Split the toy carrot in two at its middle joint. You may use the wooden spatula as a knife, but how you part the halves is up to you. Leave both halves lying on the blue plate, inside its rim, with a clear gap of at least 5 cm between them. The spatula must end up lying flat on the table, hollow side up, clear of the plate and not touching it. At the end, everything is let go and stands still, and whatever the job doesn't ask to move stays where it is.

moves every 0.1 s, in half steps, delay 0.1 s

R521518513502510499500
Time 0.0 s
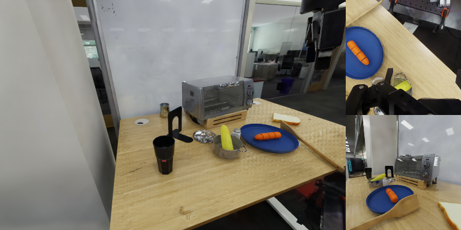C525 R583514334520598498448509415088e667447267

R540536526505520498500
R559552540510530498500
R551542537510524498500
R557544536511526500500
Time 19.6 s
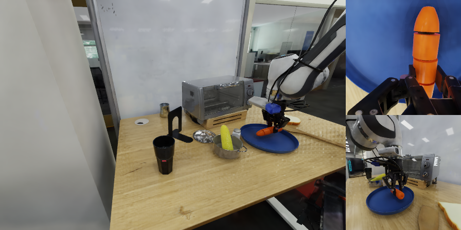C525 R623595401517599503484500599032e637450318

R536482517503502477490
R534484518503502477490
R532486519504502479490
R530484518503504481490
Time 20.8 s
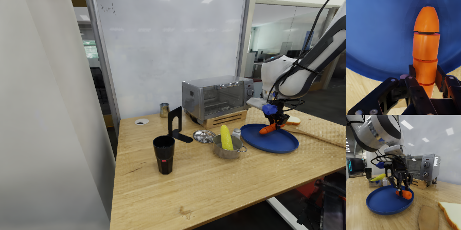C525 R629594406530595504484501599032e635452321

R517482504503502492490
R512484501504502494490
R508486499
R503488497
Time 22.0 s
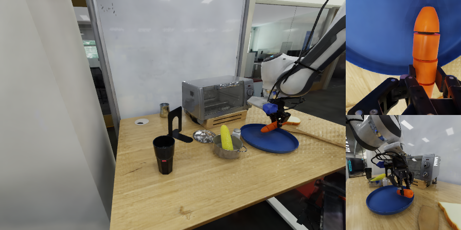C525 R632592407534594505486500599032e635451320

hold
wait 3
R499512503499500498490
R499524503500500496490
R499532503
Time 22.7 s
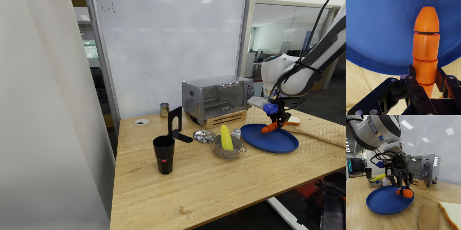C525 R632592406534594505485500599032e635451320

R499538503499500494490
R499540507
R500540509500502496490
R499538513
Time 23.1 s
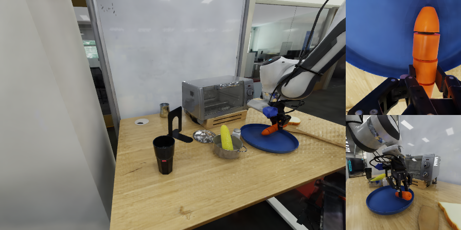C525 R632595405537593505485501599032e634452321

R497540514503502497490
R497542514
R496538515
R495536513
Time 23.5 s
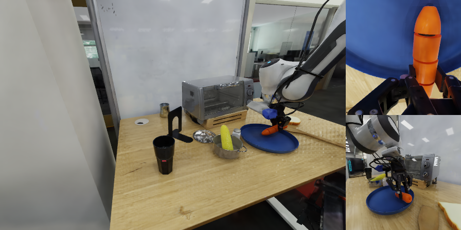C525 R633596405538592506485500599032e634452322

R493532514
R493530514
R491530515
R491530515
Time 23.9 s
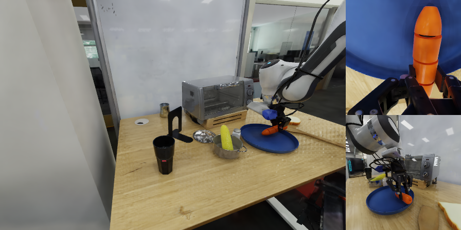C525 R632596405538592506486500599032e633452322

R492528512
R496524511
R499524507
R501524506
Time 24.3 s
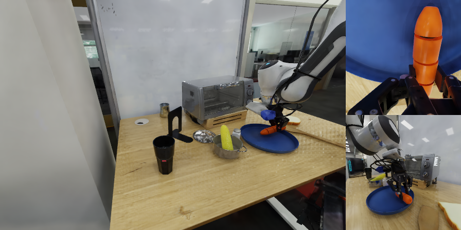C525 R632597406538592506486499599032e633453323

R501524506
R501528506
R501534506
R501538506
R501544506
R501544506
R501542506
R501540506
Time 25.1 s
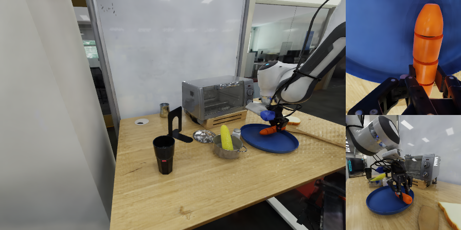C525 R631599406538592506486499599032e633453324

R503532507
R505532507
R505530507
R505530507
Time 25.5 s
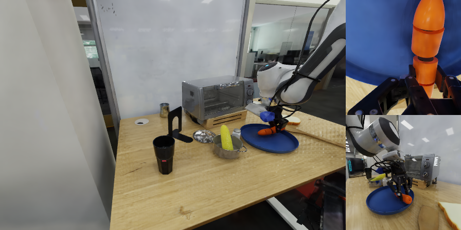C525 R631599406538592506486499599032e633453324

R505530507
R505498498497500503490
R505466487496500511490
R505454461494500520490
R503442433493500529490
R504446430494498527490
R495456413496498530490
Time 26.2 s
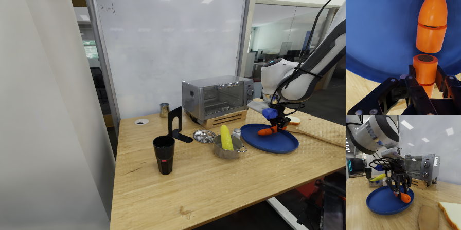C525 R631595402531595504486500599032e635451319

R483468401495498533490
R481478412496498530490
R468482416495498528490
R452486421497498528490
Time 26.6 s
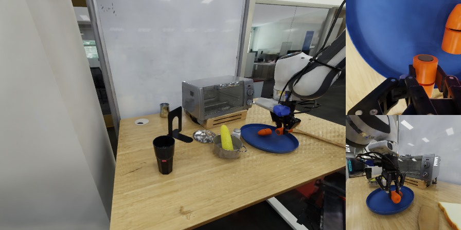C525 R628593391519598502486501599032e640447311

R453488433498500525490
R447490438499500522490
R445492445498498521490
R445492450498498521490
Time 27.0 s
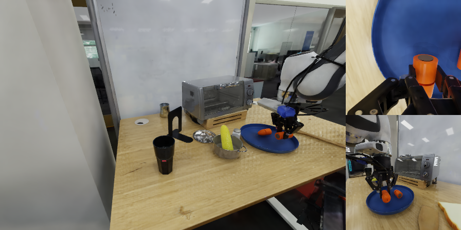C525 R621594383509600501486501599032e641445306

R462490462498498516490
R471496469499498513490
R478502475500498511490
R481506476500500511490
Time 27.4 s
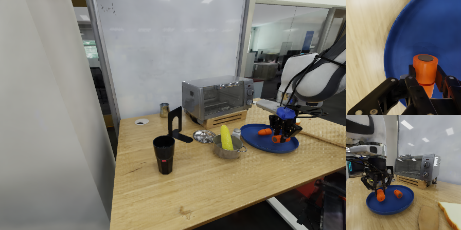C525 R615595379504600500486500599032e640445305

R485506480500500509490
R489508485499500507490
R494510492
R495514493
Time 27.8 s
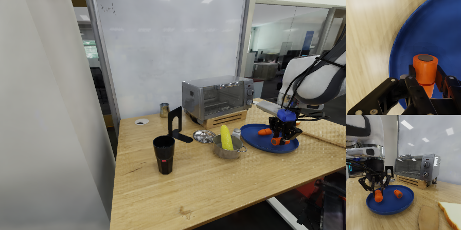C525 R614597377502600500486500599032e640445305

R496518495
R496520495
R494516496
R495510498499498503514
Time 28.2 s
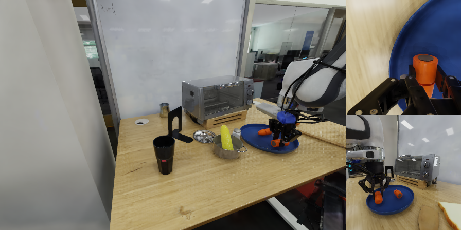C525 R614599377502600500486500599032e639446307

R495504498499498503512
R496500500499498503512
R496500500499498503506
hold
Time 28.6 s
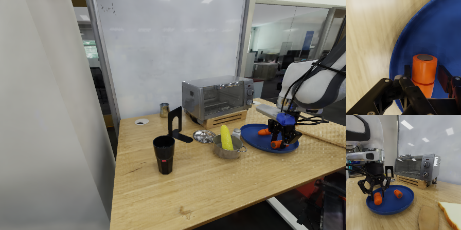C525 R614600377502600500486500599044e638446308

hold
hold
hold
hold
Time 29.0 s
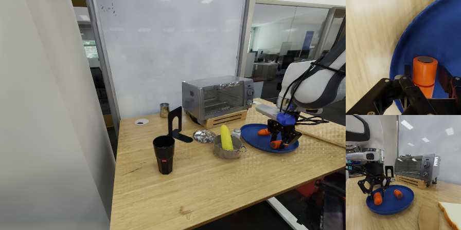C525 R613600376500600500485500599044e638446308

hold
hold
hold
hold
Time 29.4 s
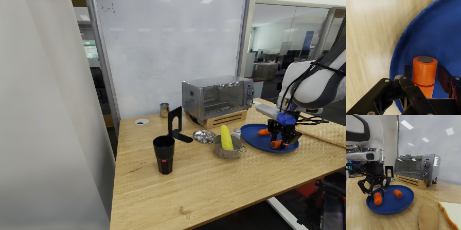C525 R613600377500600500485500599044e638446308

hold
hold
R500454500
R500406500
R501362497
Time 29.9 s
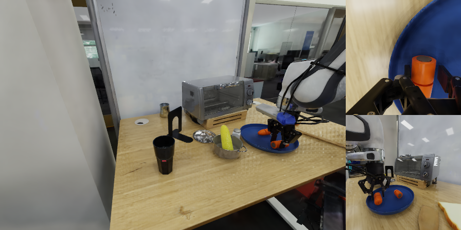C525 R613598377500600500485500599044e640445304

R504330494
R508316488
R512362482
R515366480
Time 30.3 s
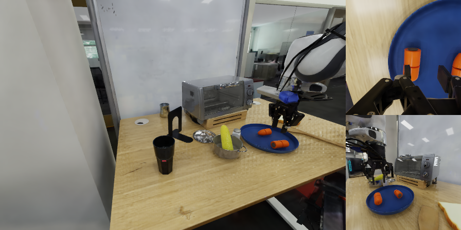C525 R611576379498600500485500599044e647443291

R519414479
R519446483
R518474486
R519490487499502494500
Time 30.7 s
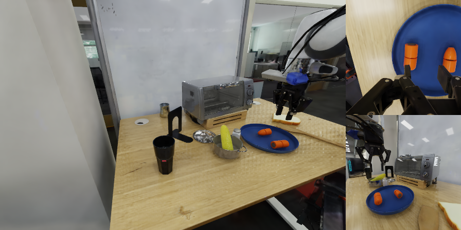C525 R611566378497600500485499599044e652443281

R517494488499502494500
R513494490
R509494492
R504494494
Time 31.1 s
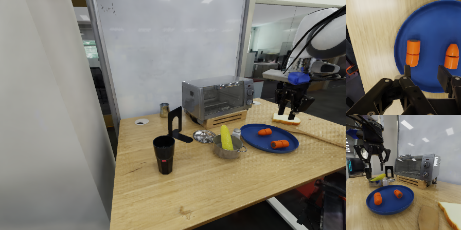C525 R613565377500600500485500599044e652443280

R502496495
R500500496
R501502497
hold
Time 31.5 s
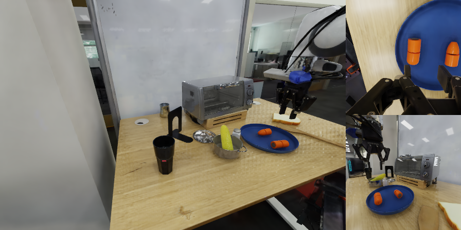C525 R613565377500600500486500599044e653443279

hold
hold
hold
hold
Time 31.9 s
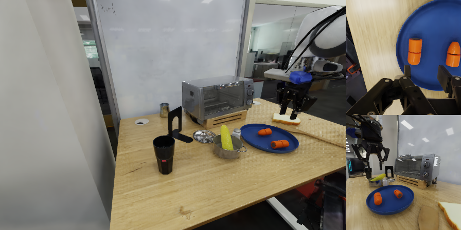C525 R614565376500600500486500599044e653443279

hold
hold
hold
hold
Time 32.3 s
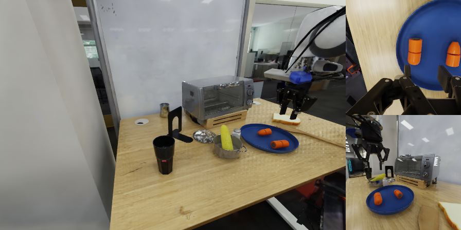C525 R614565376500600500486500599044e653443279

hold
hold
hold
hold
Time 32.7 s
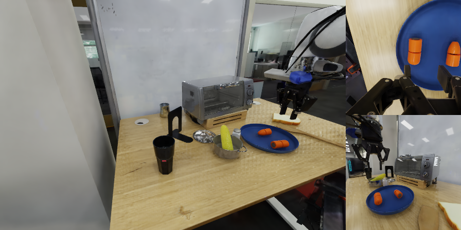C525 R614565376500600500486500599044e653443279

hold
hold
hold
hold
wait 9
done
